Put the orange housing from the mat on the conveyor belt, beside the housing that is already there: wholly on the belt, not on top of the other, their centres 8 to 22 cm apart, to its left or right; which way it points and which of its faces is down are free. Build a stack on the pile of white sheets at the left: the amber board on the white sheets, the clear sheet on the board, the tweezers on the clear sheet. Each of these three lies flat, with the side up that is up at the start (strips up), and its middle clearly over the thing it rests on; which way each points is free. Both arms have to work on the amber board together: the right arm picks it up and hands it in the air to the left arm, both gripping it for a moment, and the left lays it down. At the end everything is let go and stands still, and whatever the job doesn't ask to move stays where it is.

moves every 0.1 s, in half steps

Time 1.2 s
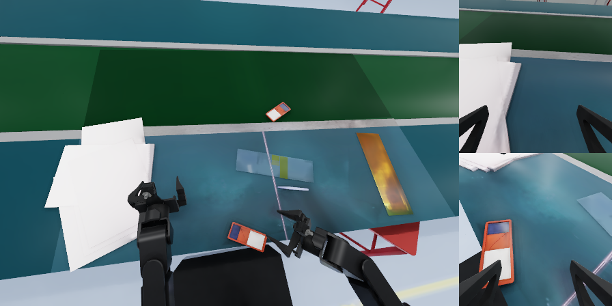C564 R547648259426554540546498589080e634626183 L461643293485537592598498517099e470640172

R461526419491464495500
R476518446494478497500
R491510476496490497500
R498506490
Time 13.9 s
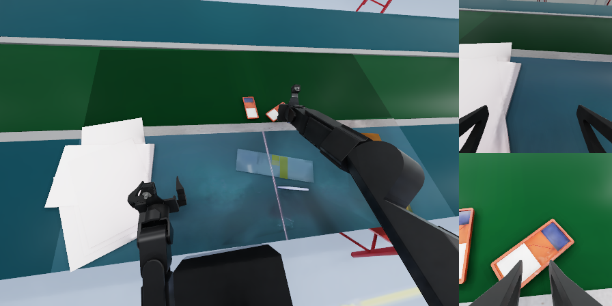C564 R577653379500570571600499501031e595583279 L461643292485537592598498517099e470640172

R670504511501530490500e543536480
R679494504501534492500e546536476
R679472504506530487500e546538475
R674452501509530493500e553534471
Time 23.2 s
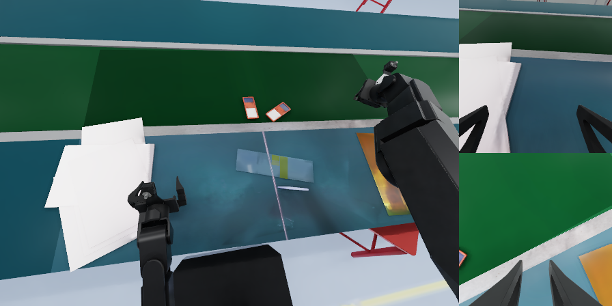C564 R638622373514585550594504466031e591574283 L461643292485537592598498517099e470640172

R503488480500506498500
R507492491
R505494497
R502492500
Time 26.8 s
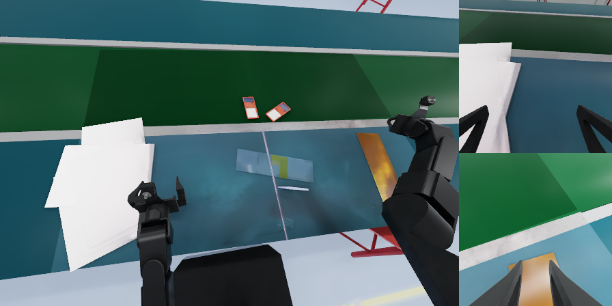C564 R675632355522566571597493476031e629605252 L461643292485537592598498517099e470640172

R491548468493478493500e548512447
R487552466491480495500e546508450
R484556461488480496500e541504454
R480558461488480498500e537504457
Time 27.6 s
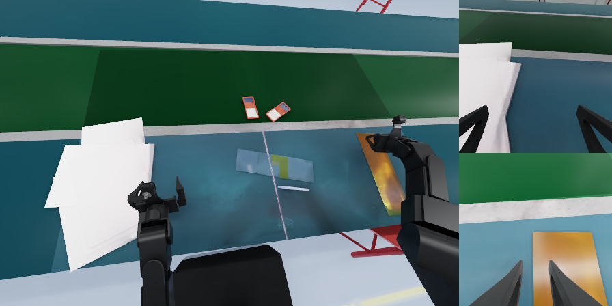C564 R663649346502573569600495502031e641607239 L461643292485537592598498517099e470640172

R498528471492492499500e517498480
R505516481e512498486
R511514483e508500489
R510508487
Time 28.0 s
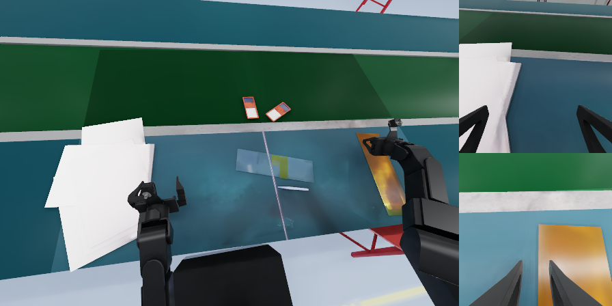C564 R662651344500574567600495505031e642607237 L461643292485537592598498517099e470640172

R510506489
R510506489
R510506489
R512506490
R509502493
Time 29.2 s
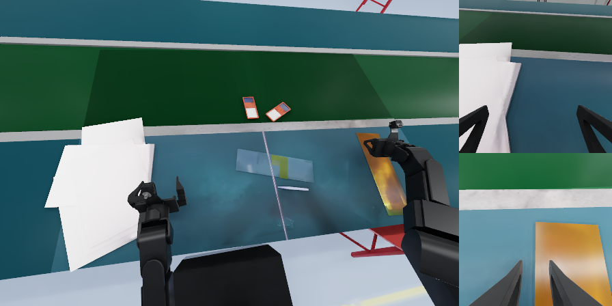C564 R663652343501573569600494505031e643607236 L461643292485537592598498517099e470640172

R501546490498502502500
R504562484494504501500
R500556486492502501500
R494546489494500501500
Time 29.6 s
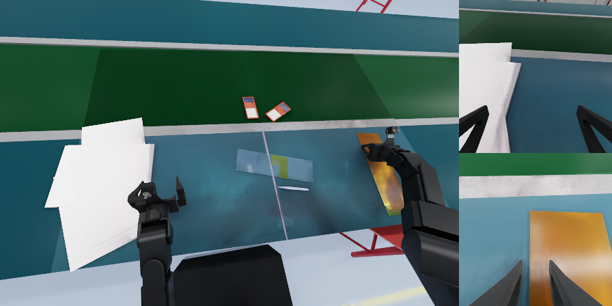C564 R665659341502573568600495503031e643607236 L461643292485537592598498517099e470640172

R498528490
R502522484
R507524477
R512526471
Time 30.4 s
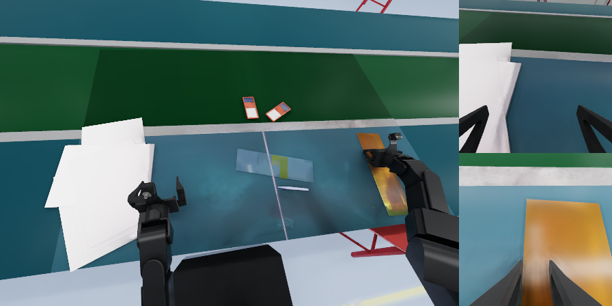C564 R668660336500571570600495505031e645607231 L461643292485537592598498517099e470640172

R539530443490504499500
R539530443492504499500
R539530443492502499500
R539530441490502499500
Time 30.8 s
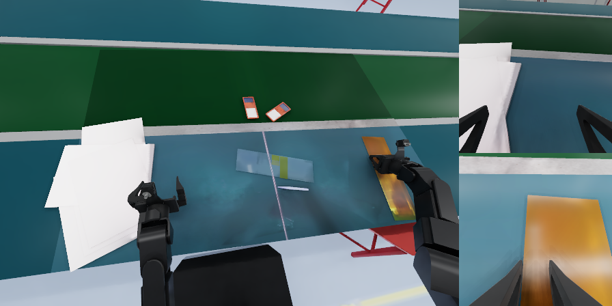C564 R673660330500571571600495505031e648608226 L461643292485537592598498517099e470640172

R539530441490504501500
R537530441490504501500
R535530442490504499500
R535530442490504499500
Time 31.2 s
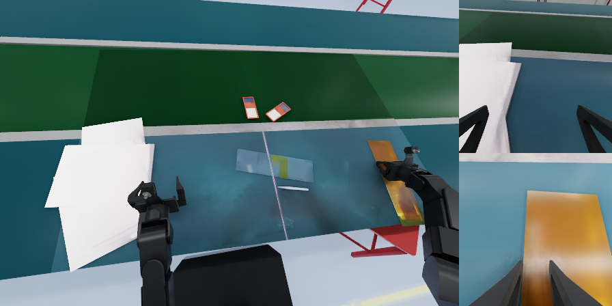C564 R679660323500571571600495505031e651607220 L461643292485537592598498517099e470640172

R535530444490502499500
R537532443490502499500
R537532441490504501500
R537532441490506501500
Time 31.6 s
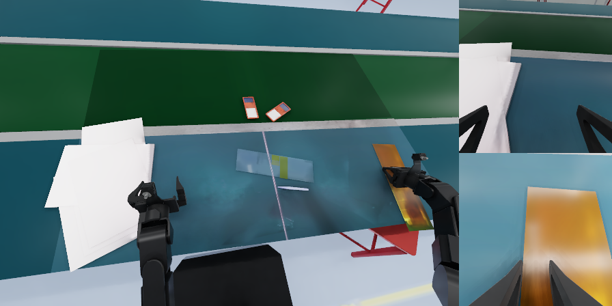C564 R684660317500571571600495505031e654606216 L461643292485537592598498517099e470640172

R537532443490504501500
R535530442490504501500
R537532439490506501500
R537532441490504501500
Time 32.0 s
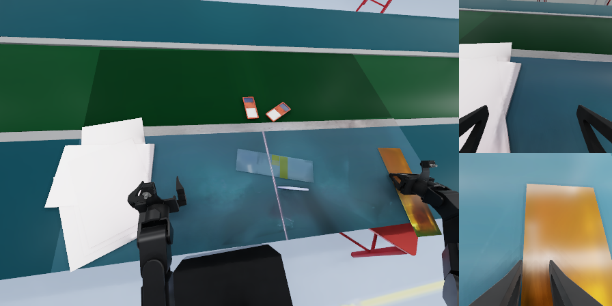C564 R689660310500571571600494505031e656604211 L461643292485537592598498517099e470640172

R530528446490504501500
R528524450490506501500
R514512462492504501500
R504498474492502501500
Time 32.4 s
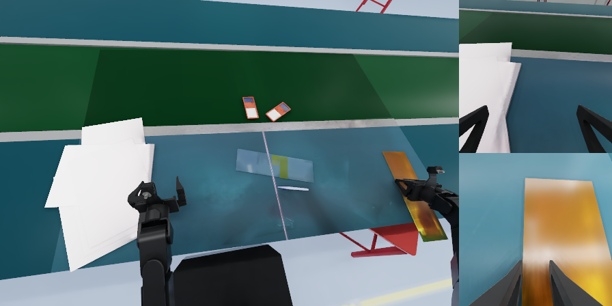C564 R692660304501573568600495504031e658603205 L461643292485537592598498517099e470640172

R502482458501494482500
R503468442512488461500
R500460407517478440500
R493448398525470429500
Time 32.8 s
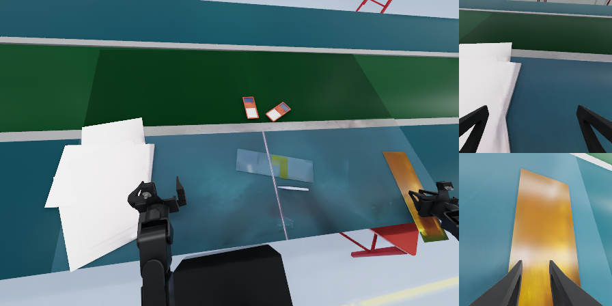C564 R697654289519563575591461510031e659602186 L461643292485537592598498517099e470640172

R489452383525470427500
R489458383527472429500
R488486379524474433506
R493514372522478436506
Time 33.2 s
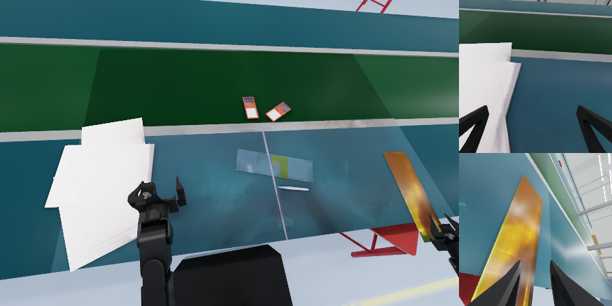C564 R697645266528531591552415513034e653599159 L461643292485537592598498517099e470640172

R498536366519482440510
R508548362517486442507
R516578389511490451506
R520600420508496463500
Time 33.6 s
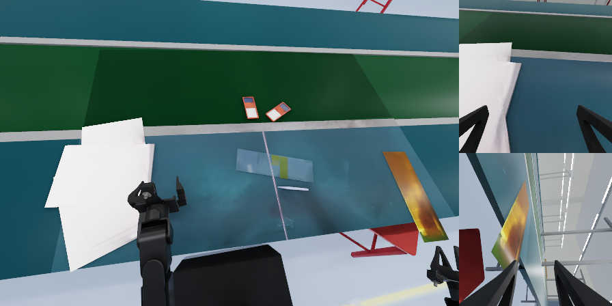C564 R696650243520504598508400502044e644605151 L461643292485537592598498517099e470640172

R514594472505500479500
R510582498499504490500
R504550499
R502530500
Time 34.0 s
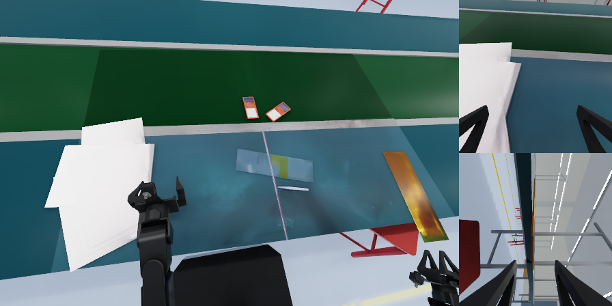C564 R698660241520500598500400500044e641613160 L461643292485537592598498517099e470640172

R497512504
R495510505
R495510505
R495510505
R497508506
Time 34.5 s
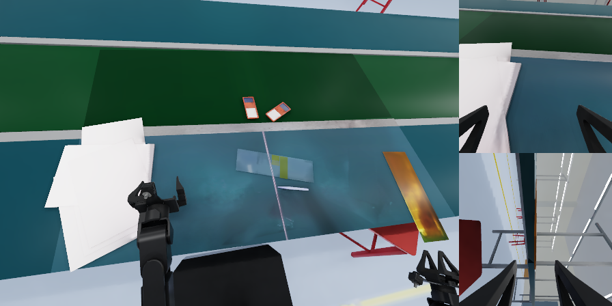C564 R698661241520501598500400501044e641613160 L461643292485537592598498517099e470640172

R497504506
R497502504
hold
hold
R502500510
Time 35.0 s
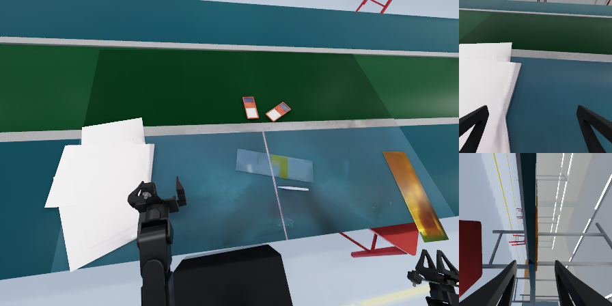C564 R698662242520501598500400501044e641614162 L461643292485537592598498517099e470640172

R507500523
R518498545
R527496561
R529494563
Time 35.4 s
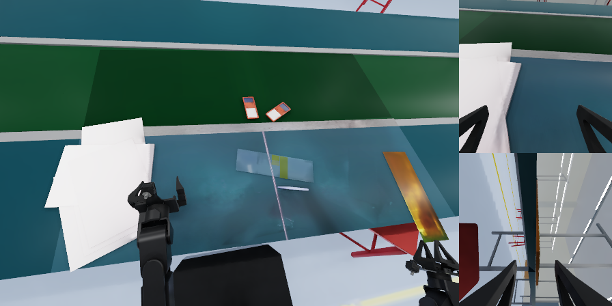C564 R700662251520500598500400500044e644615168 L461643292485537592598498517099e470640172

R524498556
R517504535
R511504520
R507502505500500500460
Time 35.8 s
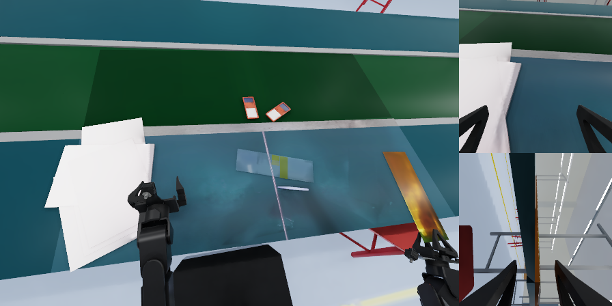C564 R703662258520500598500400500037e646615176 L461643292485537592598498517099e470640172

R504500501500500500460
R504498499500502500471
R504496501500500500492
R502500498
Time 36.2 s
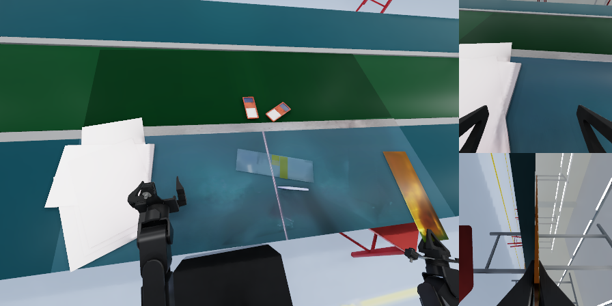C564 R703662259520500598500400500003e646615176 L461643292485537592598498517099e470640172

hold
hold
R500492498
R500482498
R499458496
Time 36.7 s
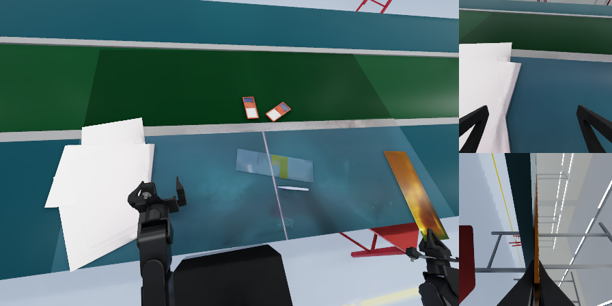C564 R704661259521502598502400501003e647614174 L461643292485537592598498517099e470640172

R499436496
R496416499503496496498
R499402506505496495498
R497416508507496495498
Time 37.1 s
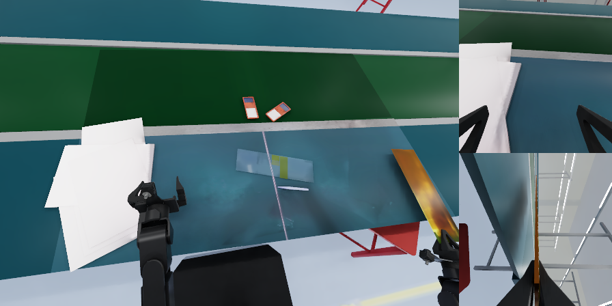C564 R704649258521503598502400503003e649608165 L461643292485537592598498517099e470640172

R497440506507496497498
R498468502
R503480496
R507486497
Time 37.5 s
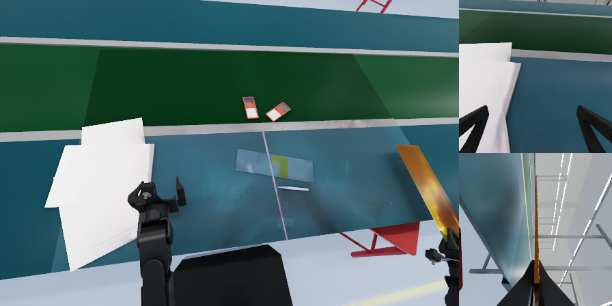C564 R703645259520502598502400502003e650606163 L461643292485537592598498517099e470640172

R507486497
R507486497
R505490497
R500494498
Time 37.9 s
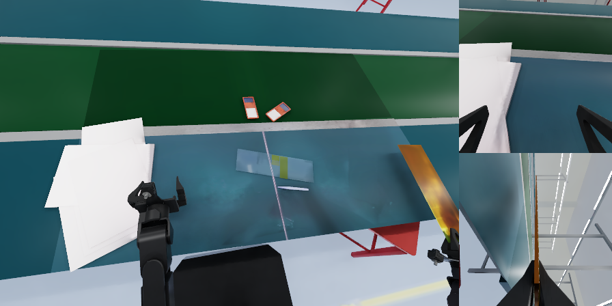C564 R703644258520501598501400501003e650605162 L461643292485537592598498517099e470640172

hold
hold
R486498500500498500498 L507498495501504506500
R471498502500494500498 L513496492504506515500
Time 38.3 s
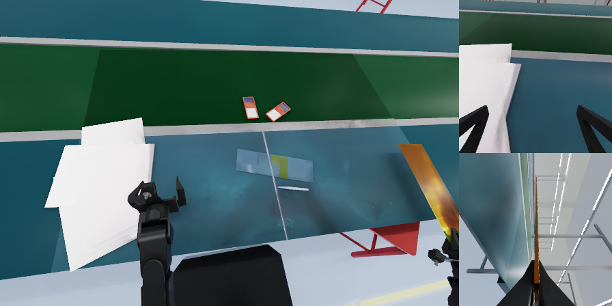C564 R702642259519501598500400501003e650605161 L461642293484535592599500517099e470640171

R429498504500484500498 L531496480507514531492
R394502505500480500498 L547494467512522544492
R358506505498472502498 L559492456512528554488
R339504510497468504498 L565488455513530561492
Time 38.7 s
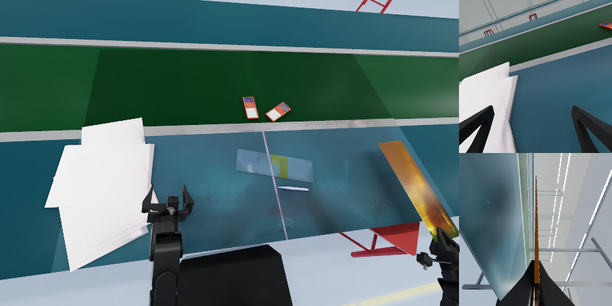C564 R683641260506501600499400501003e647604155 L469640287487521597594535505085e466638164

R334496514500466502498 L571484456515532561488
R332492514502464502498 L570486454515530561492
R335494510502466502498 L570488454516530559488
R337496508499468504498 L570488454516532559492
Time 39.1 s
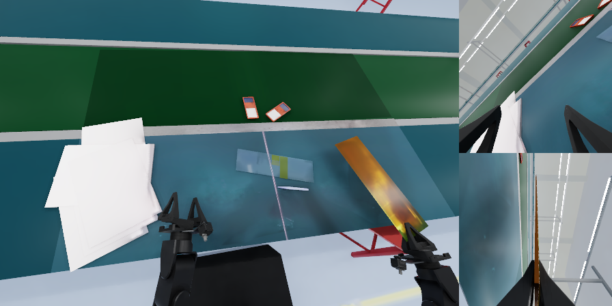C564 R653639262483501599498400501003e645603150 L483637279502506600567574494069e458635157

R337494506499468504498 L570488454515530561488
R335492506501466504498 L568488453515530561492
R337492506501468504498 L568488453514530557488
R339492508499468504498 L563486455514530555492
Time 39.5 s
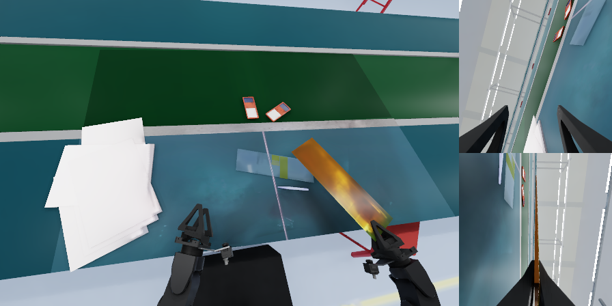C564 R623639263462503592498400503003e643605151 L496634271520500598525597495052e450631155

R339486510501468504498 L554488462512524544490
R338478518505468505498 L545490466509520536495
R336476518505468507498 L530492476507514523500
R336478514505468505498 L519492483504510513500
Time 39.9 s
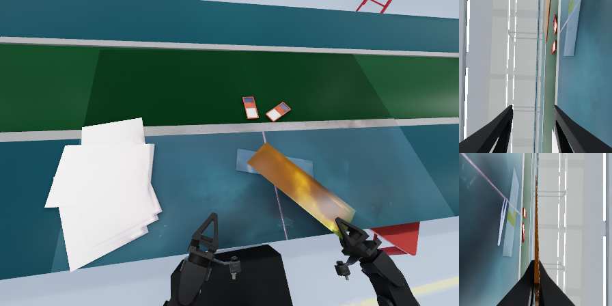C564 R593638265442504582497400503003e642610157 L503633266532500595502600500045e445629156

R338476514505468505498 L509496491501506508500
R338476514505468507498 L505496493
R344476513505468507498 L503496496
R351478512503470505498 L503498496
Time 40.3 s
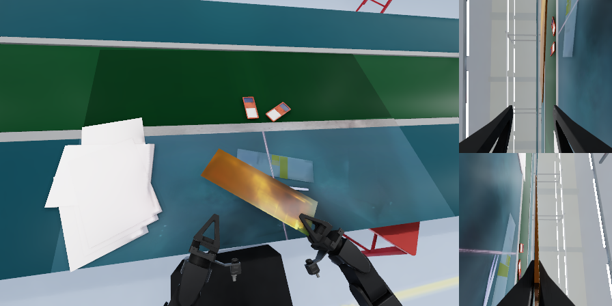C564 R563636267426504568498400503003e638620169 L504633265533501594500600499045e444628156

R377480510503476505498 L503498496
R398476509505480507498 L503498496
R428486506504486503498 L502498498
R450488507504490503498 L502498498
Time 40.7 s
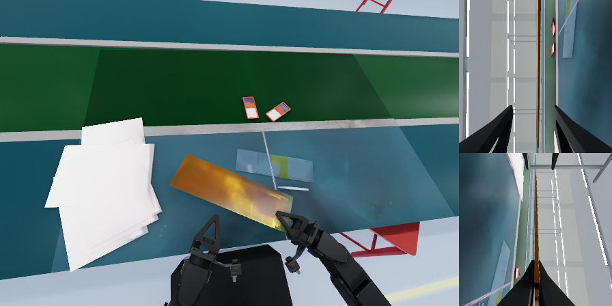C564 R547634268419502559499400502003e633626178 L504633265533501594500600499045e444628156

R473492504
R483494506
R487496504
R487498504
R487496504
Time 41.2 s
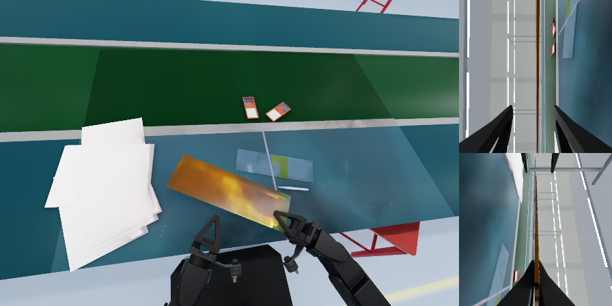C564 R546634268418501558499400501003e632627179 L505633265534501594500600499045e444628156

R487496504
R491498503
R496500501
hold
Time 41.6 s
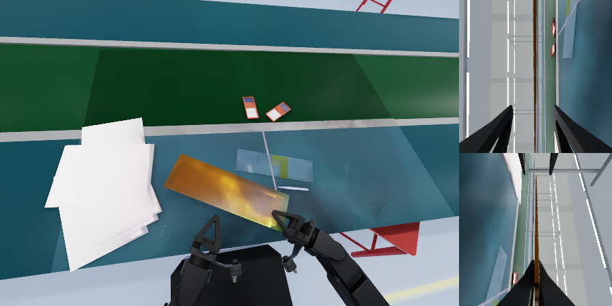C564 R544633268418500557500400500003e632627180 L505632265534501594500600499045e444628156

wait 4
L502500510
L507500521
L514500541
L521500560
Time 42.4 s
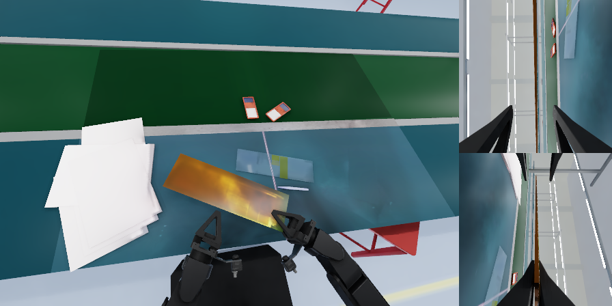C564 R544633268418500557500400500003e631627180 L506632269534501594498600500045e444629160

L525502560
L525506552
L517508537
L514508528
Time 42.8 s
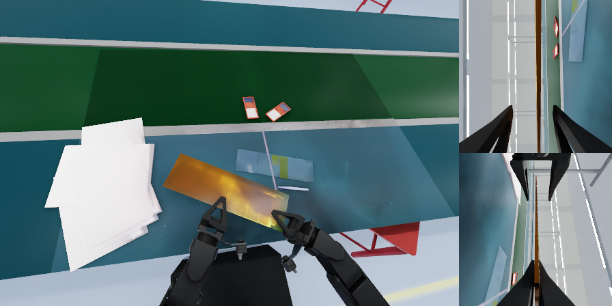C564 R544633268418500557500400500003e631627180 L509631277534500594498600501045e448633168

L512506518501500496460
L509506509499500496460
L507506507498498498470
L507502505499498496491
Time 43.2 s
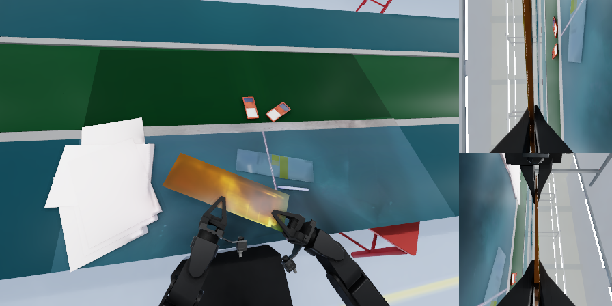C564 R544633268418500557500400500003e631627180 L509632278534501594498600500003e448633169

L507500505
L507500505
L507500505
L506498503
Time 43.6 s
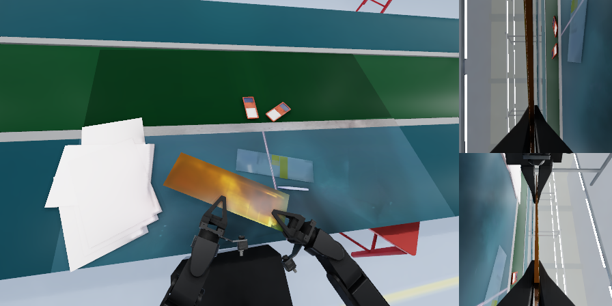C564 R544633269418500557500400500003e631627180 L509633279533501594499600500003e449634169

L506498503
L504498501
L504498501
L504498501
L504498501
L504498501
L504498501
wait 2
L504498501
L504498501
L504498501
R498500498500500500538
R496500497500500500538 L504498501
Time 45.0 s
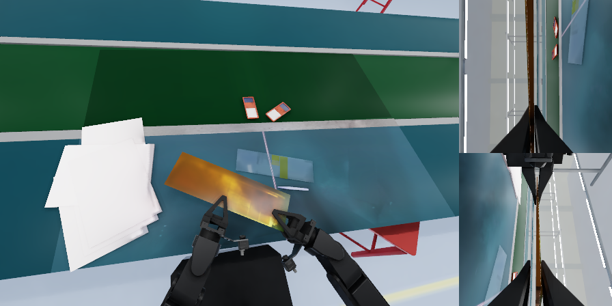C564 R544633269418500557500400500022e631627180 L510632279534500594500600500003e450634170

R498500500500500500528
R500500500500500500508 L496500499
L494500499
L496500499
L496502499
R524500485 L482500499
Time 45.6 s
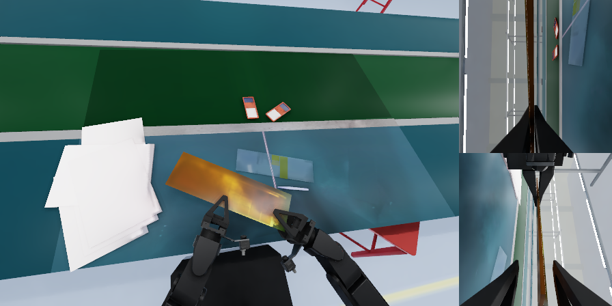C564 R544633268418499557500400500040e632627180 L511632279534500594501600500003e449634169

R547500469 L466500497
R579514471480502497500 L426502493
R593520484464502497500 L390506492499496506497
R585508525452502495500 L366516490493490509497
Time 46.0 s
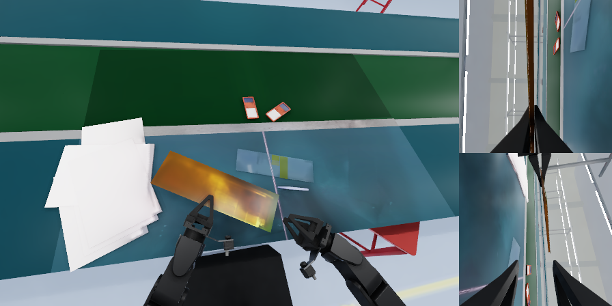C564 R557637265418511556502402521040e642619178 L497632279534500594502600499003e441629167

R573510553436502497500 L367526484485486508497
R568498575440502497500 L365526484480482509497
R570490589442504497500 L365524484478482509497
R574504586438504497500 L365518484478480509497
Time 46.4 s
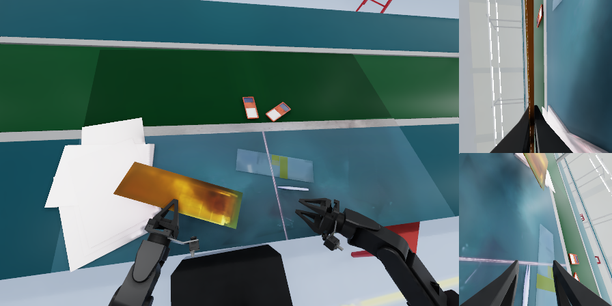C564 R568639275417537542502427568040e651613194 L472639276523516596500599483003e429620160

R582516589436506495500 L365518486478480509497
R585518592434508494500 L365516484478480509497
R585518594432510496500 L361522485478480509497
R568538575434512496500 L359524485478480511497
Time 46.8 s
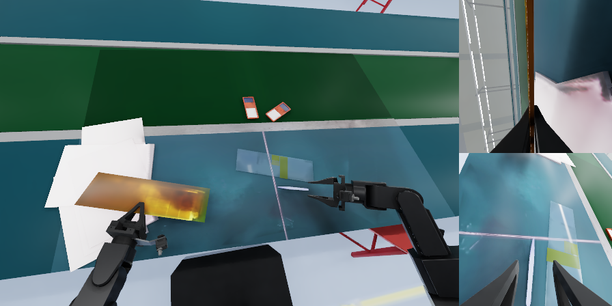C564 R581641290418555519501468595040e651609215 L448642274510531594500595469003e421610156

R549562552436512497500 L357532485474478510497
R523566520447508500500e494470568 L393530486483484508497
R509558509463506503500e502466553 L428526491491490507497
R517536494481500495500 L467530491493494503497
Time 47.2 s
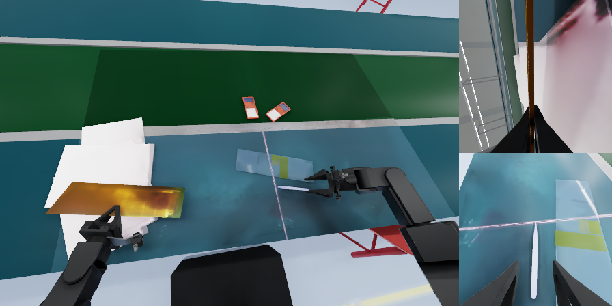C564 R583651294419558503503499600040e649605229 L431648273501541591501591459003e417605156

R519514505492504497500 L481524493
R510500501 L491516495498498502514
R508500503e512482504 L493510495498500502511
R508500501e512482504 L497508495500500502509
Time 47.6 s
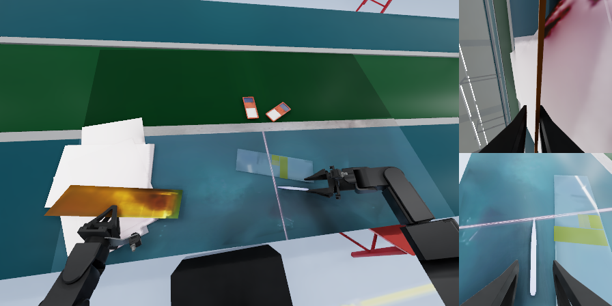C564 R584652294419558503504500600040e650603230 L430649272500542591501591458013e417605156

R510500499 L495508495
R504498503 L497510493
L497510493
L500510486492500501500
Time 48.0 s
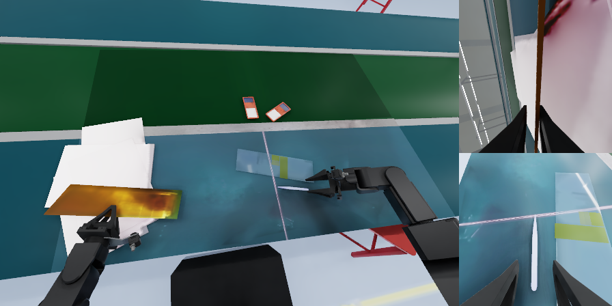C564 R585652294419559503504501600040e651602230 L429650272500542591500591458013e416605156

L499510478486500500500
L500508470484500500508
Re515474508 L498498469484502502508
Re517470511 L500496472486502502507
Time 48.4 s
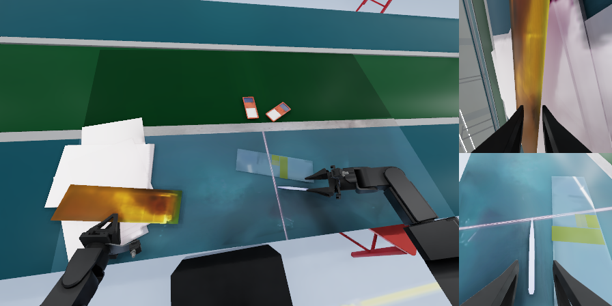C564 R585652294418558504505501600040e651601231 L429655266499555584502584445021e415602154

R507504493501496494500 L496494475491502503500
R496498499 L496490471494502501500
R492498499 L495488467494502501500
R492498499 L496460471
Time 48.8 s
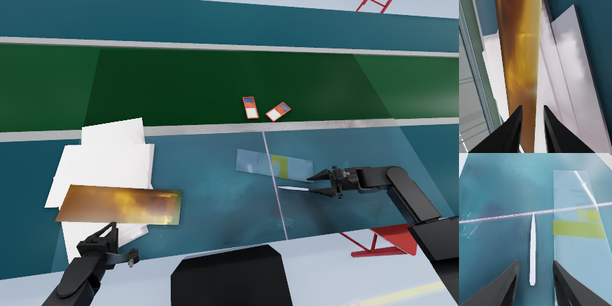C564 R586652294420559504505500600040e653598231 L429656259500560580502580440023e413598151

R494500499e509480509 L495438477
R496502497e511478510 L504412501505502505508
R507500497 L512400518505502505508
R505494505 L532398555506506503512
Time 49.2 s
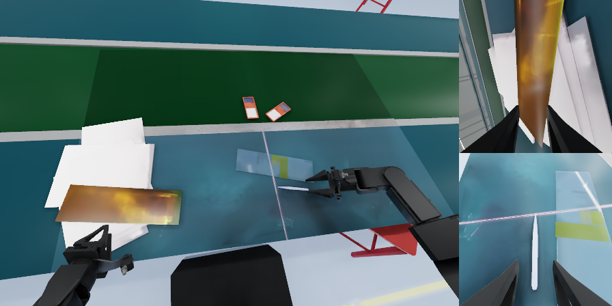C564 R585653293419559503504501600040e653597232 L430645258498563578503578437032e410592151

R501496504 L542400585508506503508
R499496504 L548404600512506502511
L549430578506504501508
Re507484507 L539458552504504499505
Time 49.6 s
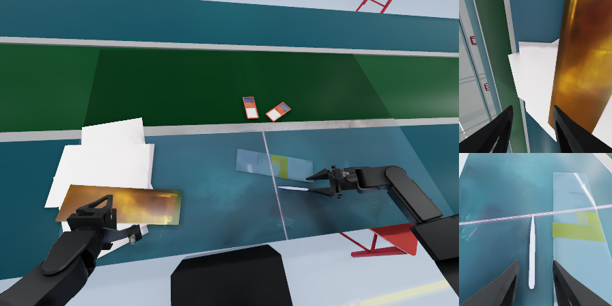C564 R585652294419559504505500600040e654596233 L436629274497560580500580440045e408596165

Re507484507 L535470536507504497500
R503502496 L519490511
R500502498 L518494503
L512492502
